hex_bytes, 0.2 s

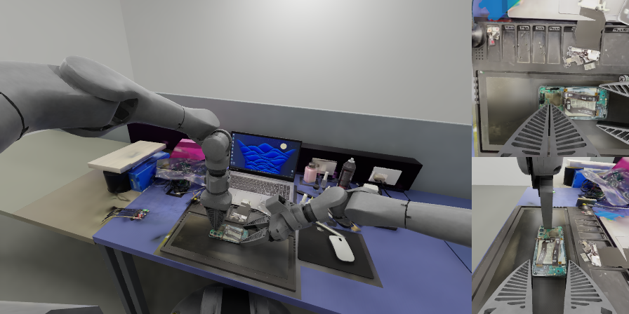R 63 568 488, -74 64 19, 24 -1 97, 66. L -44 555 509, -1 100 1, 97 1 -25, 0. Base. Camera 594, 2 46 89, 100 -5 0

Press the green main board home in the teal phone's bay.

8008008008008008007CB83E7EA7FF8027F67F6FFF800800800
